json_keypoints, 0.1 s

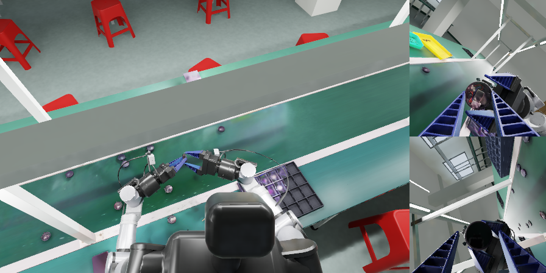R 481 130 271, 39 92 -3, -37 12 -92, 63. L 478 146 275, 66 -74 10, -58 -41 71, 41. Camera -83 49 1292, 56 0 -83, -1 -100 0
{"right": {"points": [434.3, 19.4, 275.3, 496.5, 124.6, 309.5, 466.1, 134.8, 233.3]}, "left": {"points": [398.8, 235.1, 262.7, 460.5, 133.2, 296.6, 495.8, 158.6, 253.4]}}

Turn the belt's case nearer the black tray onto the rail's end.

{"right": {"points": [434.3, 20.0, 275.4, 495.8, 125.4, 307.9, 466.8, 135.3, 235.3]}, "left": {"points": [398.8, 235.0, 262.5, 463.6, 135.3, 292.6, 492.5, 156.1, 257.1]}}
